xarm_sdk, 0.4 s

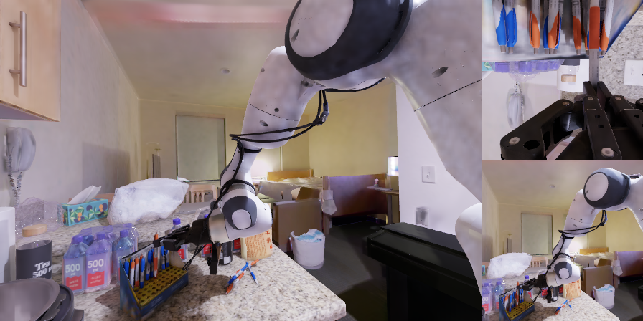R 681 116 179, 71 67 -23, -69 72 -3, 8. Camera 113 326 417, 70 -71 1, -71 -70 -2
arm.set_servo_cartesian([680.8, 115.7, 178.8, -172.5, 76.6, -128.8])
arm.set_gripper_position(83)

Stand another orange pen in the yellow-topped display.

arm.set_servo_cartesian([697.3, 111.5, 168.0, -164.1, 76.3, -121.8])
arm.set_gripper_position(0)
